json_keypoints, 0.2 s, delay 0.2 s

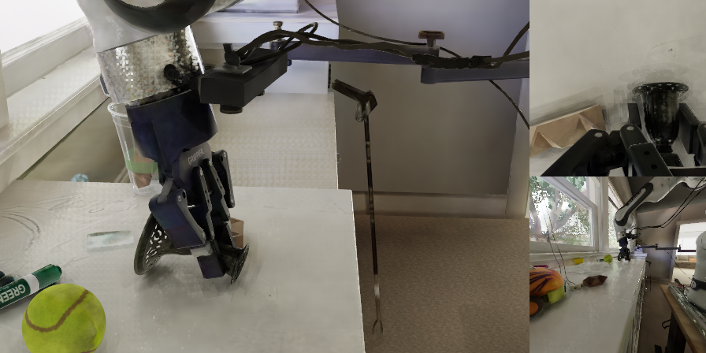R 430 -160 24, -28 8 -96, 27 96 0, 33. Camera 386 457 344, 0 -93 -36, -100 0 0
{"arm": {"points": [463.0, -169.2, 139.4, 422.8, -185.3, 24.4, 437.2, -134.6, 24.3]}}

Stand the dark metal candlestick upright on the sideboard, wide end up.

{"arm": {"points": [460.5, -168.0, 141.3, 426.0, -168.9, 26.0, 431.5, -149.5, 25.9]}}
